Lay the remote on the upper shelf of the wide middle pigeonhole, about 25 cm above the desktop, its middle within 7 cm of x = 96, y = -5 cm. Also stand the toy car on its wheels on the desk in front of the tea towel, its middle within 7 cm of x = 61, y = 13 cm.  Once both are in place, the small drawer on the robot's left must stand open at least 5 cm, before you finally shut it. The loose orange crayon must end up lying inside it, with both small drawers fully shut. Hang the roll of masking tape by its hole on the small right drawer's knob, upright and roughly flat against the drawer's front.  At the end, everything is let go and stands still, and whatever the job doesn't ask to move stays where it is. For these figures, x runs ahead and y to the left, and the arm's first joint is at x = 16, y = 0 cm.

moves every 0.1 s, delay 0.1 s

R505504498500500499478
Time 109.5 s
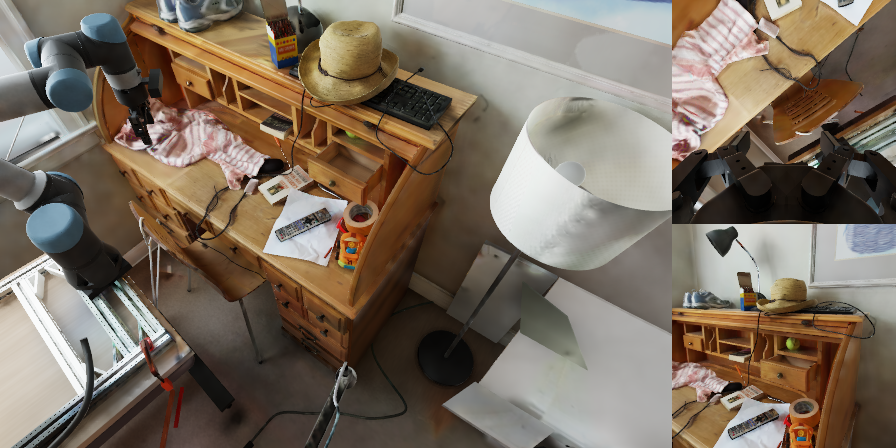C551 R370668465497600500523501403085

R510508496501499498478
R524520491502498494478
R537531486503497491490
R553545479505495487490
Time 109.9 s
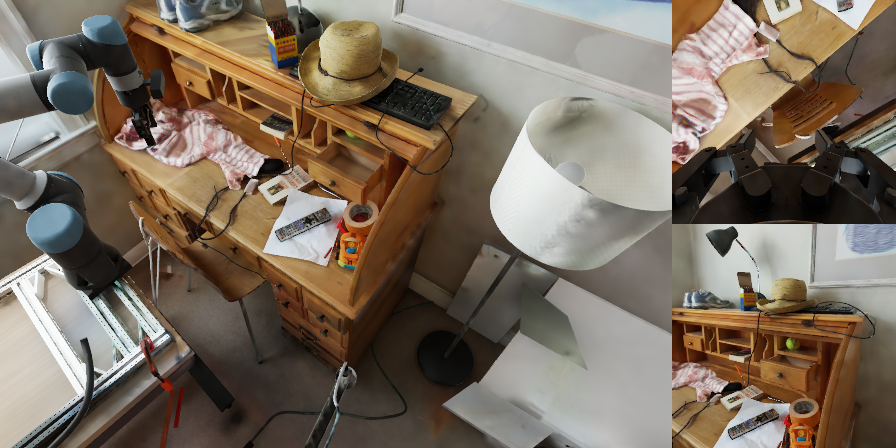C551 R372670465499600501524501403068

R565555474506494483500
R574562470507493481500
R578567468507493480500
R580569467507493479500
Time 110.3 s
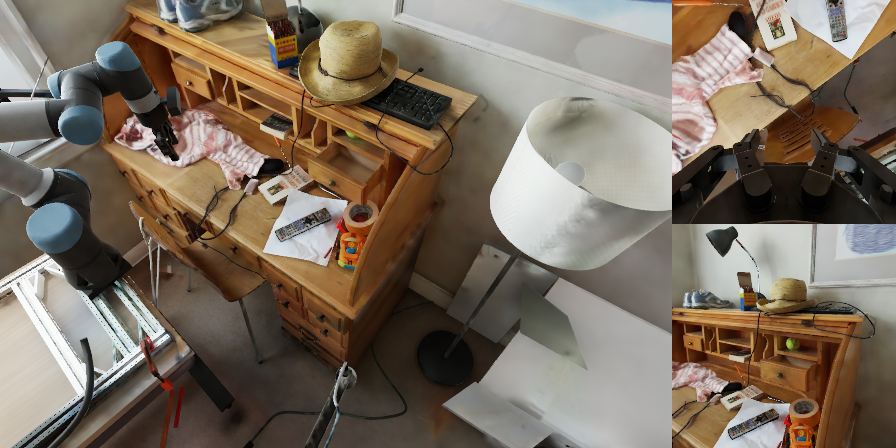C551 R387682460512599506529503404063

R581570466507493479500
R581570466507493479500
R580570466508493479500
R580570466508493479500
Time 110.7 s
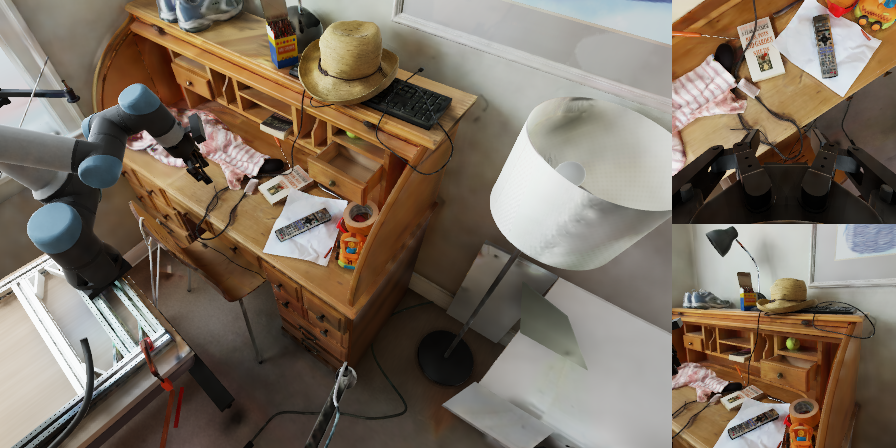C551 R408698453529595514536503407063

R579570466508493479500
R579570466508493479500
R578570466507493479500
R573566468507493480500
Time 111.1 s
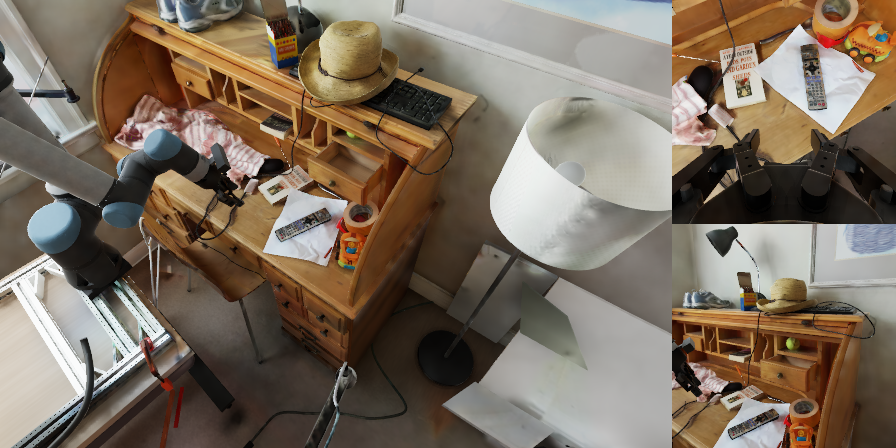C551 R429714446544587523542503409063

R567562470506493482500
R552550476505495486500
R539539481504496489500
R525526487503498493500
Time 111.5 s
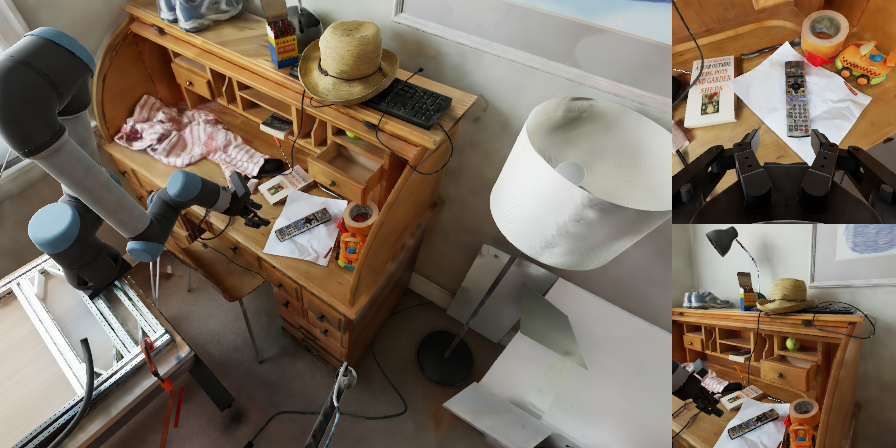C551 R446728439555578530547501412063

R514516492502499496500
R507509495
R503505496
R501503497
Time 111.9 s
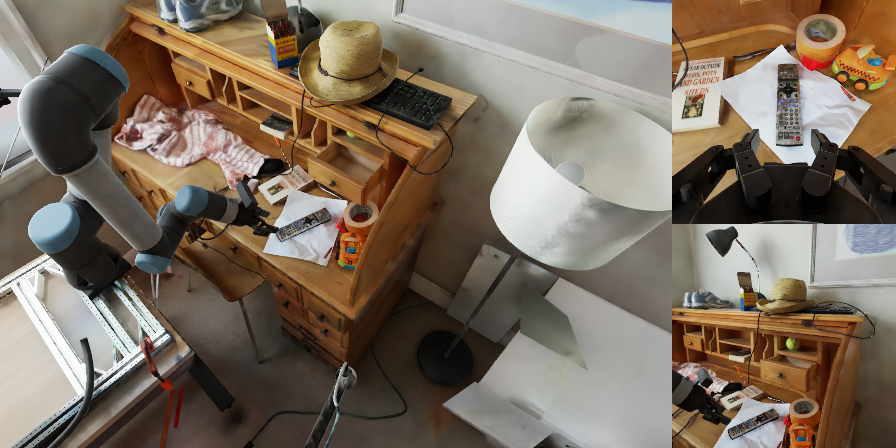C551 R450733437559574533549500413063

R500502498
R500502498
hold
hold
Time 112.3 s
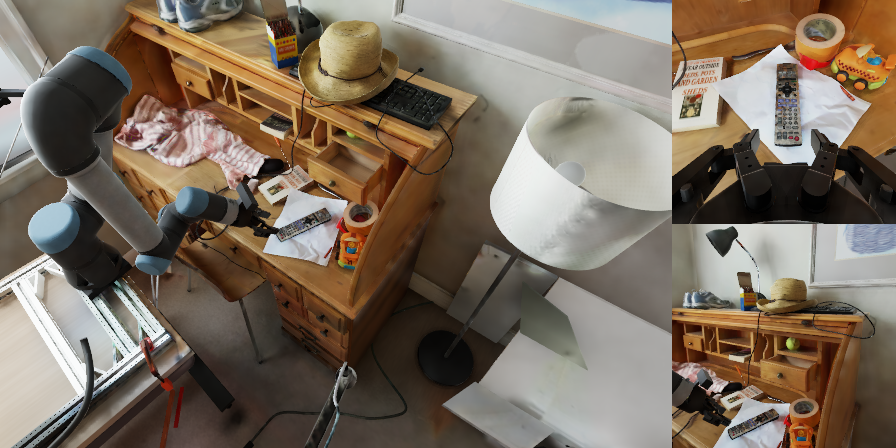C551 R451733437559574533549500413063

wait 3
R503505502
R507510503
R515523506
R521533509
R522536511
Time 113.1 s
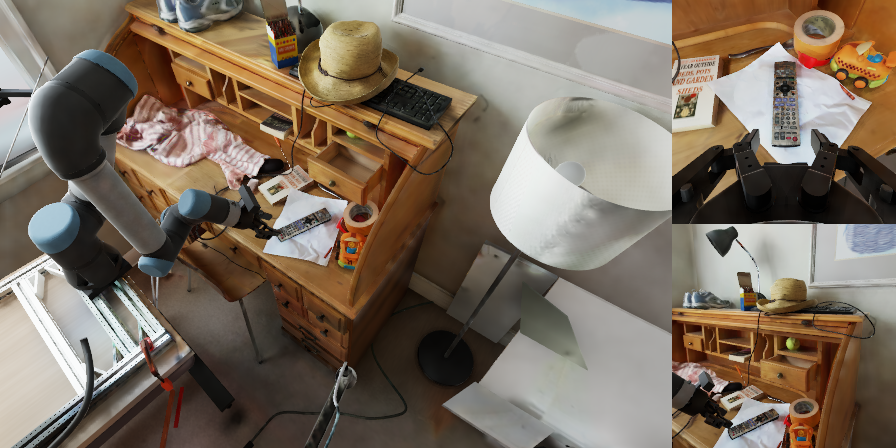C551 R452736437559574532548500412063

R520536511
R516532510
R512528510
R507520508
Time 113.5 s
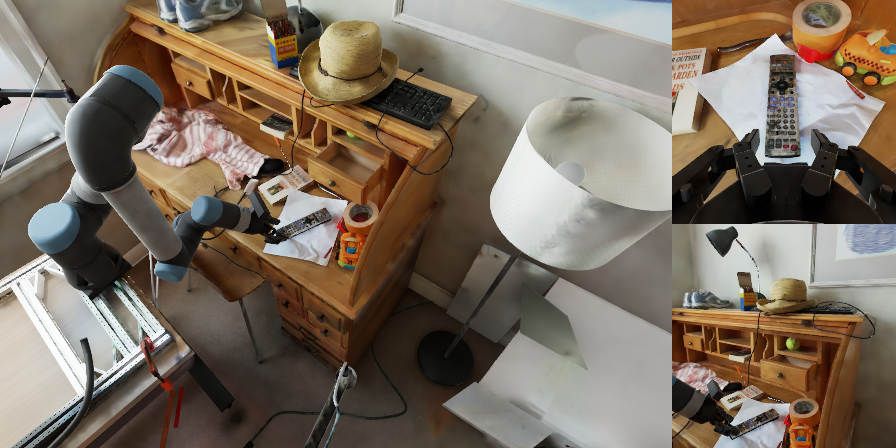C551 R457744438559574532548500412063

R504513507
R501507506
R500504505
R500502505500499500460
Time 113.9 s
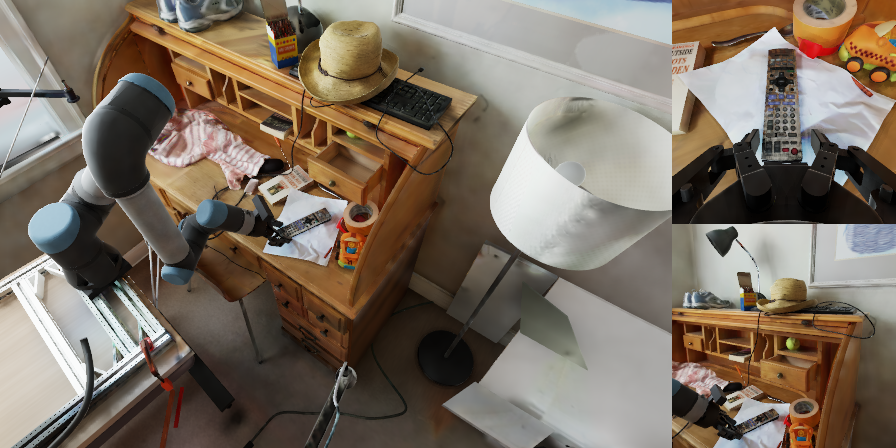C551 R459748439559574532548500412063

R500501504500499500460
R500500503500499500460
hold
R499499501500500500460
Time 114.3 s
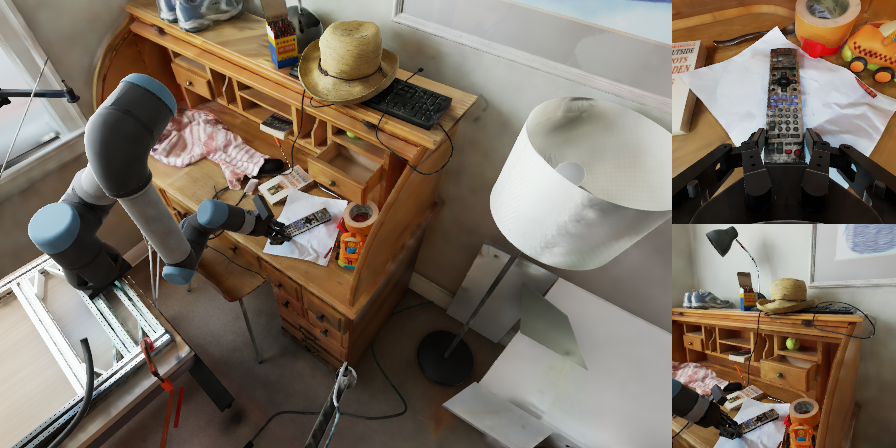C551 R459749440559574533549500413048

R499499500500500500460
R499499500500500500460
R499499499500500500460
hold
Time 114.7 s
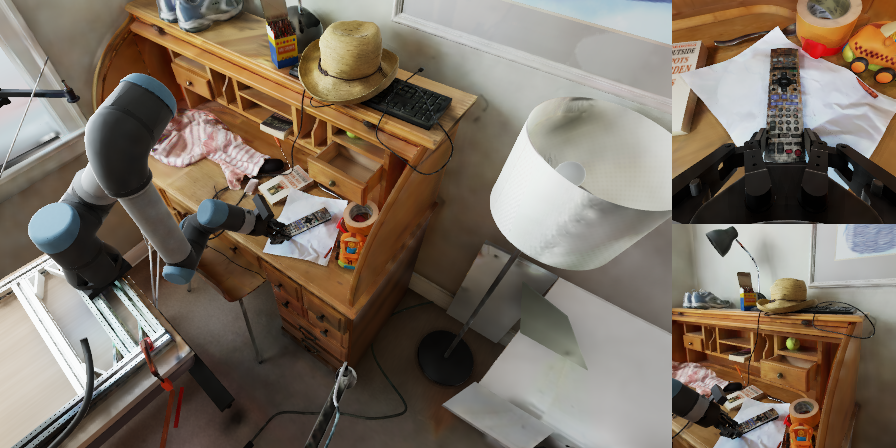C551 R459749440558574533549500413046

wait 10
R500494498
R498487497
R493470497
R488454496
R476443505500497500490
